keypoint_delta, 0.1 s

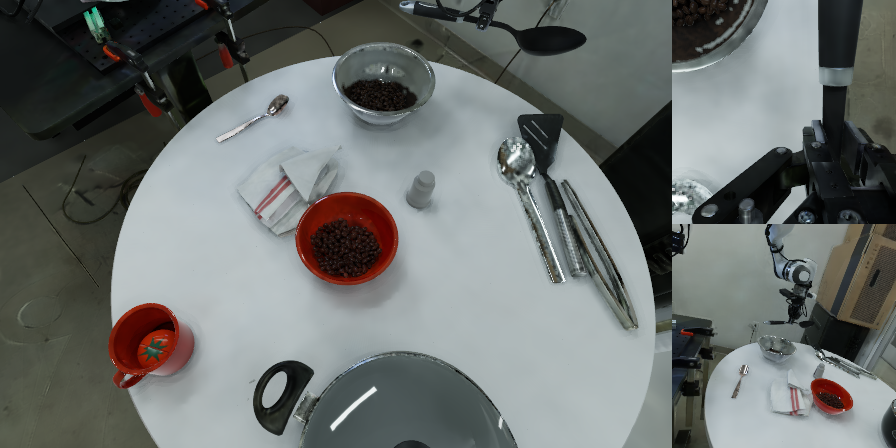R 276 430 635, 1 100 3, 46 -3 89, 15. Camera 579, 0 89 45, 100 0 0

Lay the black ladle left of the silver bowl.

R506535497505500506492502480
